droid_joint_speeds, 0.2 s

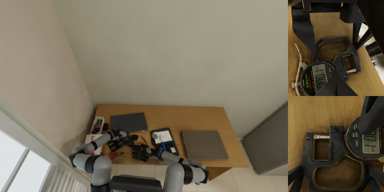R joints -25 45 -66 -115 7 35 -28, 322 22 16, 5 57 -82, 100 -6 1, 82. L joints -29 48 -50 -97 11 6 -75, 351 70 60, -40 -63 -67, -92 31 26, 0. Camera -97 -23 1209, 67 4 -75, 9 -100 2

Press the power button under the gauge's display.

[0.00, 0.00, 0.00, 0.00, 0.00, 0.00, 0.00, 0.55, 0.01, 0.03, 0.00, -0.02, 0.01, -0.01, 0.00, 1.00]
